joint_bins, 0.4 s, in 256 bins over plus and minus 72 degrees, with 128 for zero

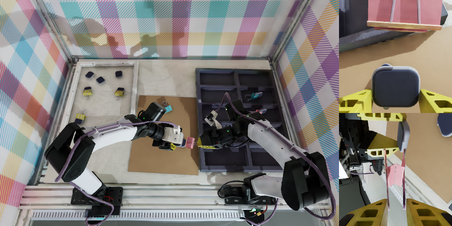R joints 18 72 43 -49 -56 11, 167 -108 149, -13 83 -55, 15 -53 -83, 16. L joints -44 91 50 -17 29 55, 210 -7 91, 0 -67 -74, -96 22 -19, 45. Camera -167 10 960, 51 0 -86, 0 -100 -1

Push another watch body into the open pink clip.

128 128 128 128 128 128 0 128 127 127 129 128 128 89
